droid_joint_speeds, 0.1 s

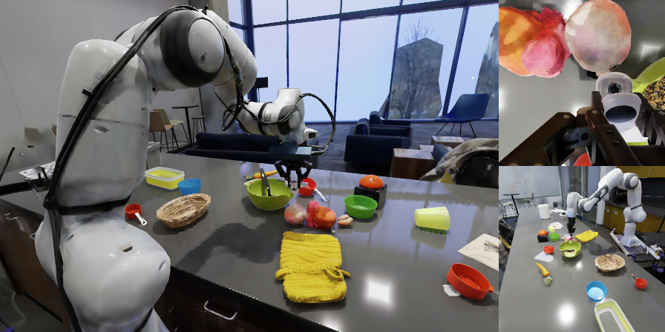R joints 11 17 -2 -108 2 132 -16, 643 107 139, 11 2 -99, -40 92 -2, 32. Camera -37 -377 504, 65 69 -33, 71 -70 -6

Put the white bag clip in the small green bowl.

[-0.08, 0.20, -0.10, 0.29, 0.04, -0.04, 0.24, 1.00]
